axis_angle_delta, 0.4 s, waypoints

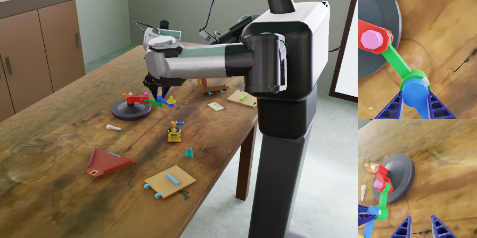R 413 -196 161, 77 38 -51, 5 -84 -55, 22. L 459 -11 87, 22 -21 -95, -65 -76 2, 26. Camera -241 1130 788, 40 -76 -51, -88 -47 0

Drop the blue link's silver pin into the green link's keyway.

right position: 0.0 0.0 0.0; gripper: 2.2
left position: -0.1 0.1 -0.1; gripper: 4.1
